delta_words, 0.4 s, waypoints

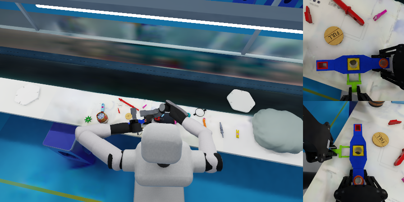R -88 1264 485, -63 77 -12, -19 0 98, 28. L -140 1259 400, -4 99 16, 98 1 19, 13. Camera 1297, -2 88 47, 100 2 0

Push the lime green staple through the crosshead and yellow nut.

R right 1 down 1 tipaway 0 close 28 L left 2 up 1 away 9 tipaway 0 close 13
